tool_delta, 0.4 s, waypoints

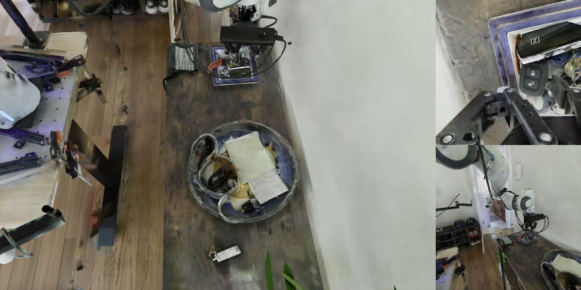R 86 655 631, 8 100 -1, -99 8 14, 44. Camera 700, 0 89 45, 100 0 0

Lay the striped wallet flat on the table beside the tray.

R501523446498500496499
